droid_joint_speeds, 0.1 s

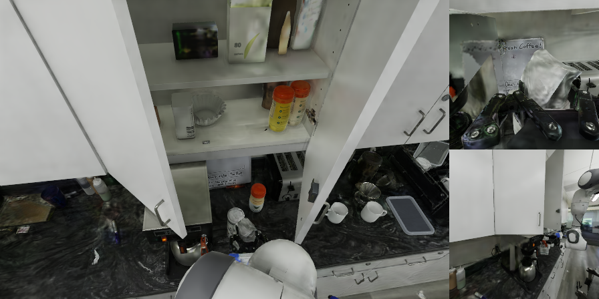R joints -28 29 4 -145 146 103 3, 574 -103 335, 98 15 -11, 15 -99 -5, 64. Camera 153 -60 1166, 70 6 -72, 9 -100 0

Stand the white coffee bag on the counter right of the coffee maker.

[-0.04, 0.50, -0.10, 0.33, -0.14, -0.22, -0.08, 0.71]
